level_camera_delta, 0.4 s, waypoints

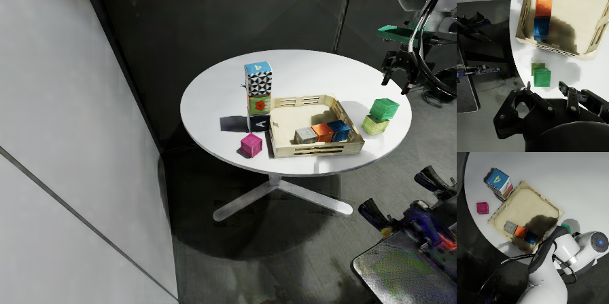R 507 415 655, -12 98 -13, -28 9 96, 74. Camera 568, -6 71 70, 100 9 0

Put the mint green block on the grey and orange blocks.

R496561498498498499499
